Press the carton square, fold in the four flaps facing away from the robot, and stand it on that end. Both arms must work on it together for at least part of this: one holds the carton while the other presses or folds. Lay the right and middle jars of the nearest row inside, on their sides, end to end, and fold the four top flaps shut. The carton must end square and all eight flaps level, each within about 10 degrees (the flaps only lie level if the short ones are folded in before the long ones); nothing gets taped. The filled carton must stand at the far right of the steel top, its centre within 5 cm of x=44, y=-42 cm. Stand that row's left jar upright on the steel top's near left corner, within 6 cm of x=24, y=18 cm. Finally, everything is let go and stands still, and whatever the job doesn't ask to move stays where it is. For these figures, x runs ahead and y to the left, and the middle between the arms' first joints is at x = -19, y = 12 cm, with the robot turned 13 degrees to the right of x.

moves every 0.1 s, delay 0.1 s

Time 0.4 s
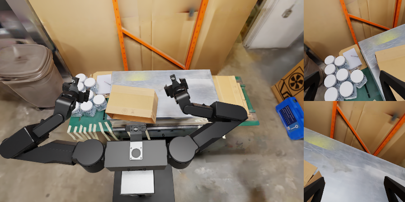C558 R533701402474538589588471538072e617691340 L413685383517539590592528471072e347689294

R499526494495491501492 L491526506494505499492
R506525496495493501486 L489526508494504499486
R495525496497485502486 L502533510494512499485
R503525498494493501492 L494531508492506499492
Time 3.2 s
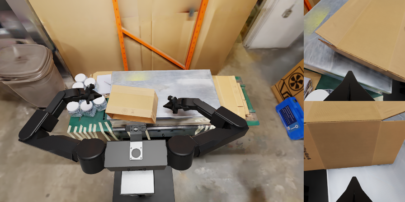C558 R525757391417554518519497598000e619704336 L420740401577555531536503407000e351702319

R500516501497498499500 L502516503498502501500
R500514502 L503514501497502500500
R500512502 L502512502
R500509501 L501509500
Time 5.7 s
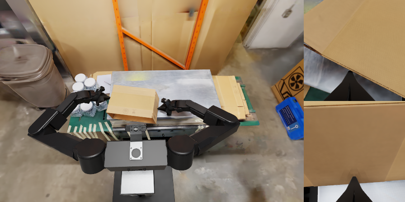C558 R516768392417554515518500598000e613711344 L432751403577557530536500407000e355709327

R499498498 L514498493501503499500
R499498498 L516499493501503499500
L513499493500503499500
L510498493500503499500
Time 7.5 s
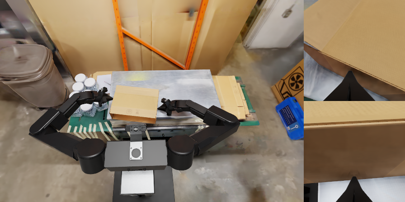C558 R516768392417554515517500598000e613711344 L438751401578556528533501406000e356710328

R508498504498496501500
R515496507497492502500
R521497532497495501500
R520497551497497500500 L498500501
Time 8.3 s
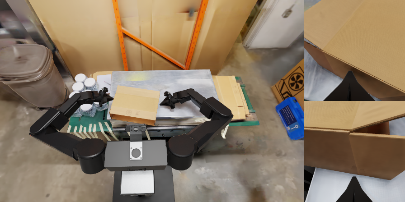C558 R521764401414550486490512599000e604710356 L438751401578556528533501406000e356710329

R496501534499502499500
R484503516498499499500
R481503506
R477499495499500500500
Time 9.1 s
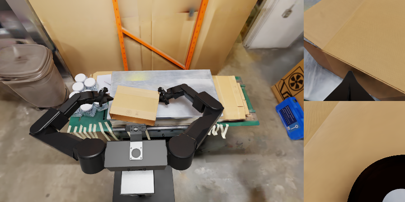C558 R511763404415550484489513599000e599709362 L438751401578556528533501406000e356710329

R534494505502510503514 L498501502
R540493501503514503506 L496502504500501500500
R538494492502512503505 L495503505
R520495478503512504509 L493504509500500501500
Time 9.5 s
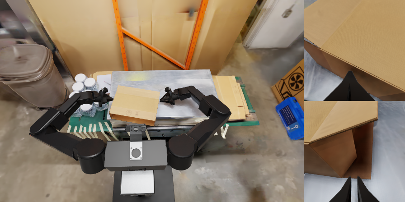C558 R525762405412547498503510599003e607708353 L437751401578556527532500405000e356710329

R509496468504514505515 L494504508
R500497461502506505509 L496504508500501500500
R502498461502507503517 L497504507
R501495469505513504516 L496504509501501500500
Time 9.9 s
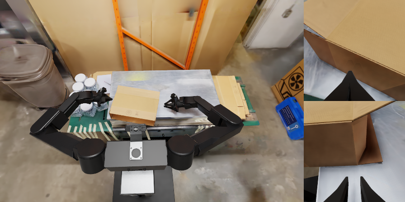C558 R528761397411542519523505597023e617707338 L435753402578557525531500405000e356710329

R496494460503508505509 L497503508
R500498457501508504517 L496503508
R501496463504512504517 L496503507500501500500
R500498461502509503510 L497503508
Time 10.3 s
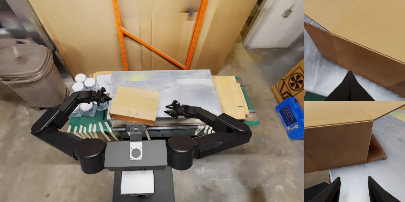C558 R529759382414534537540500592047e623705325 L432755403579557523529499404000e357711331

R499498459501508504517 L497503510501501500500
R499498462503511505516 L497502508
R499503459500509504509 L496500510
R494502463499509504512 L496500509501501500500
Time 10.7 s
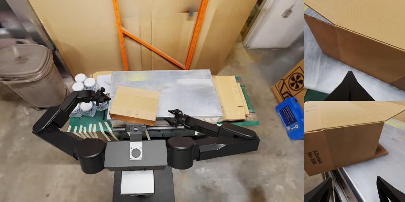C558 R530758370419527553554498584065e626703318 L430757405579557522527499404000e358712332

R491500475502511504512 L497500510
R488501473500508504507 L497499510
R491502481498504503500 L499498508
R489501489499503503507 L500497506
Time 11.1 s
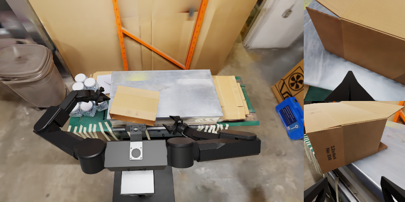C558 R529758363425523562563498578074e626705317 L429758406579557521527499404000e358712333

R489502496501505502507 L501497505
R486503492500504503500 L502496505
R488502492499503503500 L502496505
R490503494499503502500 L502496504
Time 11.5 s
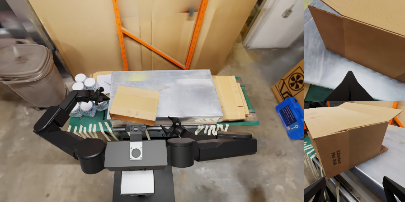C558 R525758363429519568569498573080e624711319 L429758406579557522527499404000e358712333

R491503495500504502500 L502498503
R489503494500503503500
R491503494
R496503496
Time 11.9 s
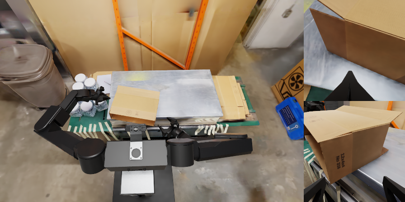C558 R522757362432516571572499570080e623717321 L430758407579557522526500404000e358712333

R500503498
R500504498
R500504498
R500504498
R500503499
R500502500
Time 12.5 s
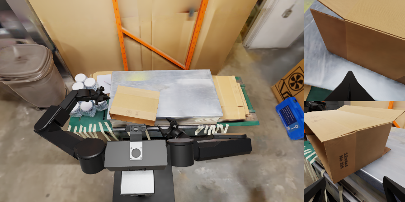C558 R522758361431517571572499570080e622720322 L429758407579557522526500404000e359712334

hold
R491501507500502500500 L500501503498503500500
R482501514500503500500 L501502507497504500500
R472497516500502502500 L501502513497503500500
R474495519501503501500 L500505510496504500500
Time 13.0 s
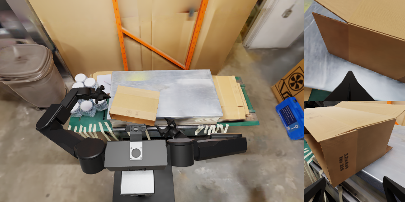C558 R517761364435520573574500567080e618726326 L430757409580557516521499402000e361712338

R475492521503503502500 L499505510496503499500
R475492521503502502500 L499504512496502499500
R489495517502501500477 L499504510496503500500
R503496514503501500477 L499504511496503500500
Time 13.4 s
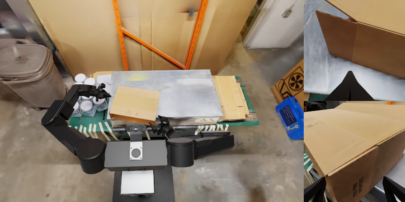C558 R506758368435517574575503566069e611736332 L430759412581558508514494401000e366712345

R515500511502502498467 L500503511496503499500
R518502510502503497482 L500504511496503500500
R517500506502502497470 L499505511496503500500
R515501503501502498481 L499504512496503500500
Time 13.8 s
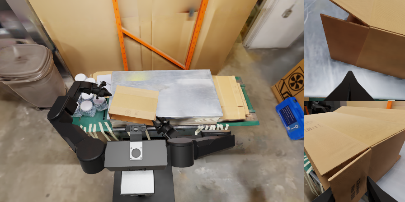C558 R509758369435517574575501566026e612734332 L431759415582557499507489401000e372712352

R514501503500502498475e509492489 L498505513496502500500
R510500503500502499487 L498505512496502500500
R508500503 L511505508498504500500e522488520
R506500503 L523504503499507501500
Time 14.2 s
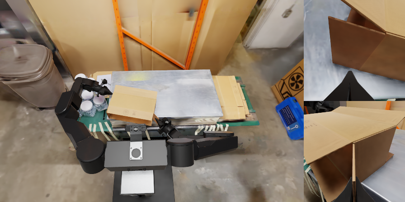C558 R511757368435516574575501566002e614733329 L433762419582557492501485401000e382710361

R506501504 L533503497500511500500
R506501504 L534506495500512500500
R506501504 L526503486499514499500
R506500504 L517502480500517501500
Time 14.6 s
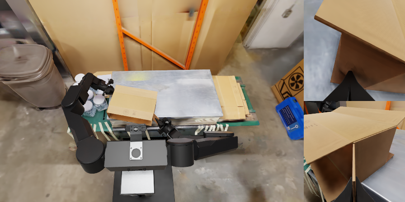C558 R512757369435516575576500565002e614732329 L443764418579557479485485402000e389705368

R504500503 L511498476499518499500
R502500502 L509499477499519500500
L504497491499506500500e507484504
L494497505500494502500e496490498
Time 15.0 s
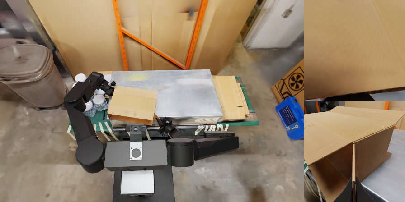C558 R513757369436516575576500565002e615732329 L446763413575557467470484406000e392701370

L475491515502487504500
L466485518502483504500
L463485515502485504500
L471478510503491507500e491463493
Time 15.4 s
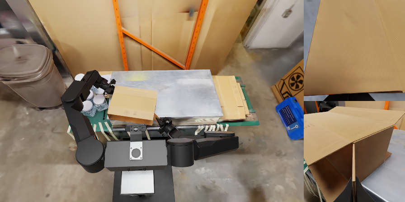C558 R513757369436516575576500565002e615732329 L439757419577561482488486402000e391692369

L485470504503497509500e502449497
Re501502495 L488468499504501514500
Re501503494 L497467497502501510500
L495473493501501512500
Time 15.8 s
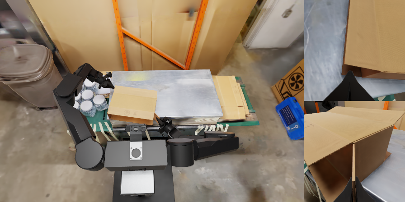C558 R513757370437517576577501564002e615732328 L435742421568572488493490401000e392675367

L498469495502500510500
L500482494501502507500e501482494
L516489492501502508500e506482496
L527492491502500509500
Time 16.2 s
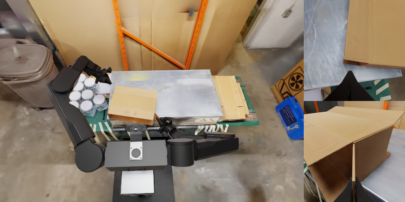C558 R513757370437517576577501564002e615732328 L438733422559581493497494400000e396662364

L517498485500503511500
L528494487501504507500
L532506488501501508500e509492500
L538513481500502510500e512494502
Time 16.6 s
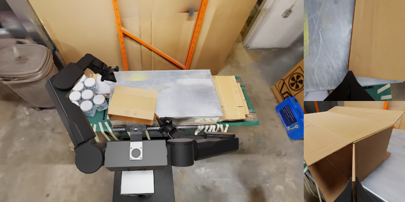C558 R513757370437516576577500564002e615732327 L447731422546589498499498400000e401656364

L528508482499504505500
L529508484499504504500
L530510491502500507500e509503505
L532510487501502508500e507507506
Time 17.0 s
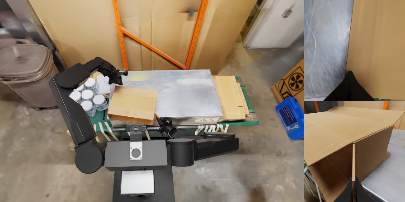C558 R513757370437516576577500564002e615732327 L454735421535594501499501400000e404656366

L529520487499504502500
L517537492498502503500
L510536493498501503500e497531513
Re501503495 L505531488497502501500e486533509
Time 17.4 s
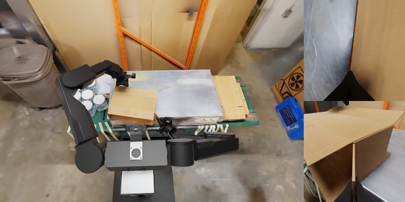C558 R513757370437516576577500564002e615733327 L461743420528596502497503400000e406660369

Re501503494 L506525486497501496500
L496521489
L493515487e477522498
L495515484e476524498
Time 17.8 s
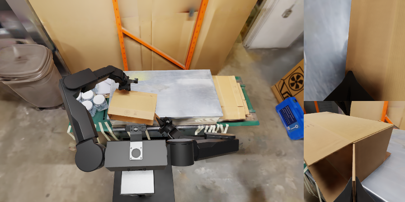C558 R513757370437516576577500564002e615733326 L464748418529596502495504400000e403668371

L496517481496500498500
L496517480496501500500
L498513483496502500500e490513499
L498510484496503500500e491513499
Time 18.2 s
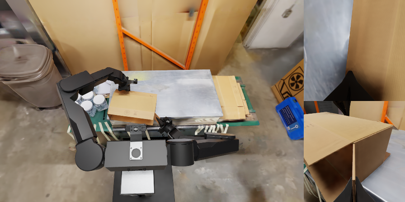C558 R513757370437516576577500564002e615733326 L464749417531595504498505400000e399672370

L499507488496502499500
L499505490496502500500
L499503493497501499500
L499502496
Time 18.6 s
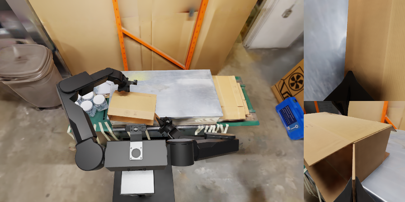C558 R513757370437516576577500564002e615733326 L463749416531595501495503400000e398673370

L498503496
L498503495
L498503496
L498503496
L498503496
L498504497
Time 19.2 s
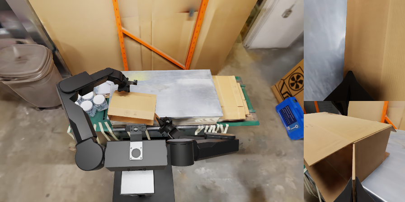C558 R513757370437516576577500564002e615733326 L464750416531595501495502400000e398673370

L498503498
L498502498
L498500499
hold
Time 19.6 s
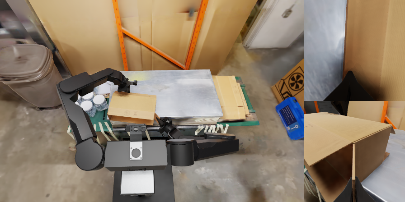C558 R513757370437516576577500564002e615733326 L463750415531595500496502400000e398674370

hold
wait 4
L499505498
L498509496
L497512494
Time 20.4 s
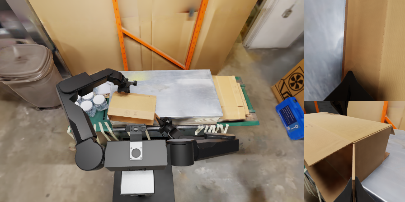C558 R513757370437516576577500564002e615733326 L463751414532595499496501400000e397674370

L498508496
L498505496
L498504495
L497505494
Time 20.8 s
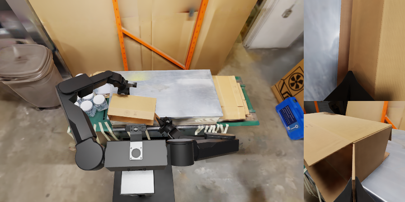C558 R513757370437516576577500564002e615733326 L463754412532595499496501400000e396676369

L498505493
L498504494
L498503496e495506499
L499503497e497506500
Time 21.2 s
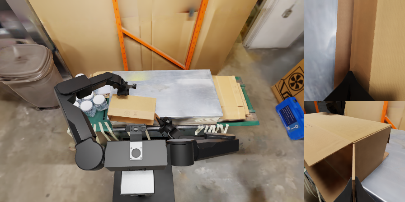C558 R513757370437516576577500564002e615733326 L462755411532595500497501400000e394676369

L500504498
L501503498
L501503498
L500503498
L501503498
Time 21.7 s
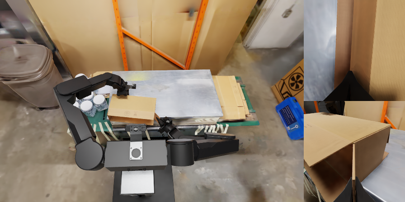C558 R513757370437516576577500564002e615733326 L462755411532595500496501400000e393677368

L501502498
L501501498
L501501498
L501501499
R499499500 L496487503499497500500
R500498500 L490474507499493500500
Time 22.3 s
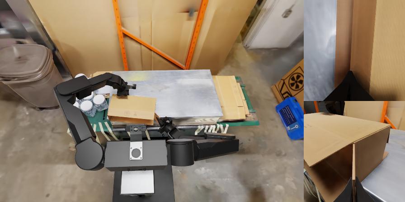C558 R513757370437516576577500564002e615733326 L462755410531595499497500400000e393676368

R500496499 L485463513501491500500
R500496499 L485467516503492500500
R498491501496499501499 L485467517504492500500
R499485504492499502499 L484466515502490500500
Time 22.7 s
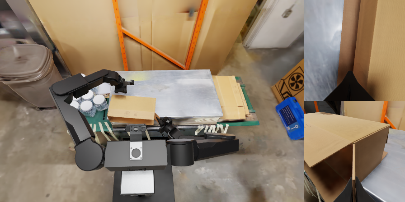C558 R513757370437518575577501564002e616732326 L459745412532595500505499400000e391671365

R499480505490499503499 L480462518502489501500
R500480504495500502499 L484466517503491500500
R499475505493499503499 L481469517503489500500e489489488
R498470508487499504499 L474468518501486500500e485490486
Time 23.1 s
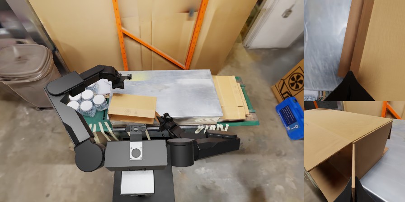C558 R514756372437531571577513562002e617728328 L454735414529596503515498401000e388666361

R501463513487499504499 L468471519502488499514
R499462513487499505499 L469476520504493500511
R500465515488499503499 L469485517503495500520
R499467516489499504499 L468492515502494501511
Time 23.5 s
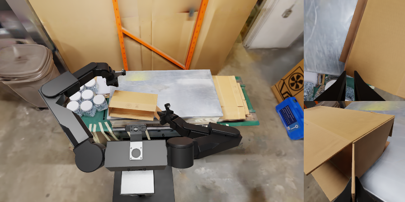C558 R515747377436550559576533556002e618722331 L443730417528596504522498403017e383665357

R499469517489499505499e498494509 L465497514502494501517
R501472522489500504499e497496511 L466500512502495501512
R500474525489501504499 L464503512501494502517
R500474526489501504499 L464504511501494502512
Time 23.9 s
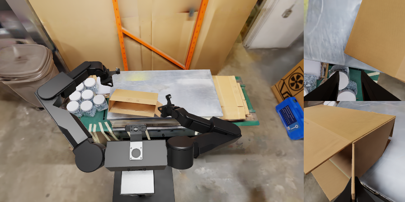C558 R516742383435561545575547546002e617719335 L433731418526596506524500403037e380667355

R500477527489501504499 L463507511501495502517
R501479527488501504499 L463508510500495502512e488511494
R503481527487501504499 L463507511501494502517e489511494
R504482528487501503499 L465505511501494501512
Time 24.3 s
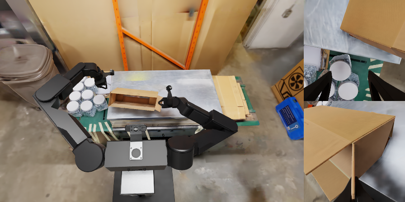C558 R517739390433567531574558535002e614718340 L422737419522597504526499403055e377669354

R509485527487502503499 L466501511502494501517
R511486525487502504499 L466503512502494501512
R517489521486503504499 L467507509501495501518
R520489518486504504499 L467507510501494502512
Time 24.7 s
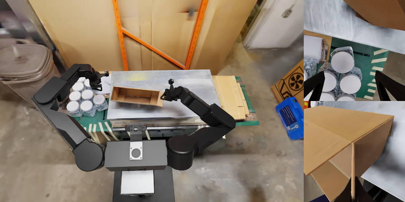C558 R523738399432572513573567515002e613716343 L411741420520598505528499404078e375673353

R523491513486506504499e499503500 L471507509501494502517
R526492509486507504499e501506496 L471508509501495502512
R526495504487508505499 L474511508501495501514
R528502499485508504499 L475511508501494501509
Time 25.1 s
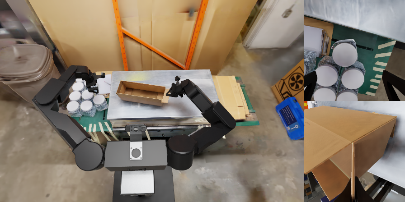C558 R532737401429570503570571493002e614716341 L404747421517598504530499405097e374676353

R530501493487509504499 L479511507502495500505
R534500492489511503499e511505476 L481511508503496499500
R531499482495510502499e512509468 L485513506502496498500
R525496478501510501499 L485515507502496499500
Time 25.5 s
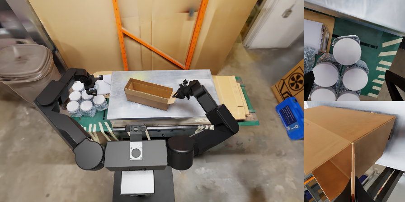C558 R543739399426567501564571472002e617717335 L400754421518598505531499405099e373680354

R515494480502505499499 L489506506502496499500
R509490478504502498499 L491507506501496499500
R508492476504504500499e505512472 L492510507502497499500
R512497470503505499499e505516465 L492518506502497499500
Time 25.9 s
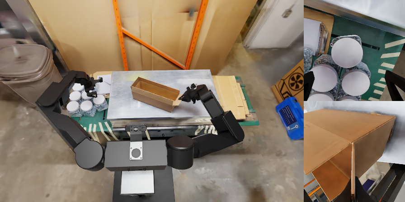C558 R552739392426567509561571464002e621718323 L399760421519598506532499405099e373684354

R511498474504505499499 L497520505502497498500e499516501
R503494483504501498499 L497508507502497499500
R501494486503501498499e499510488 L497506508502497499500
R499495487503501499499e496518490 L496506509502497499500
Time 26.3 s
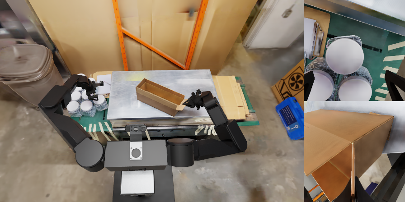C558 R559739385429568516558570459002e623723313 L399769421521598506533499406099e373690355

R497497488504500500499 L496507508502497499500
R493497491503498500499 L495505506502497501500
R495495494503499499499 L497501508502497500500
R494495495504498499499e497509499 L498499508
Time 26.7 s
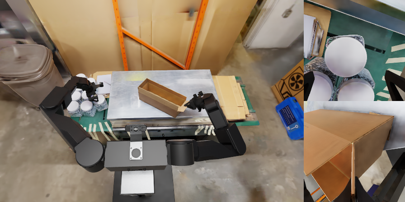C558 R559740383428568517557571458002e623726311 L398772421521598507535499406099e373691355

R494496494503498499499e497510499 L498502507
R492496495503498500499 L498503507
R493496494503498499499 L499502508
R494497495503498499499 L500502509
